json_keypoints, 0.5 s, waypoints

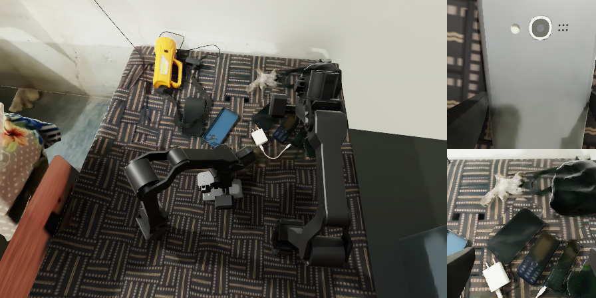R 347 -199 314, 77 2 -64, 2 -100 -2, 86. L 170 2 17, 0 2 -100, 98 18 0, 73. Camera -164 -16 897, 50 3 -87, 10 -99 2
{"right": {"points": [255.2, -202.1, 390.9, 346.2, -146.5, 314.7, 348.2, -252.1, 313.1]}, "left": {"points": [169.8, 0.3, 136.7, 215.6, 10.9, 16.9, 124.3, -5.9, 16.5]}}

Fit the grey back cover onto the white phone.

{"right": {"points": [255.3, -202.1, 391.1, 346.2, -146.5, 314.7, 348.1, -252.1, 313.1]}, "left": {"points": [169.2, 3.0, 133.2, 221.8, 13.7, 13.5, 117.8, -5.6, 12.8]}}
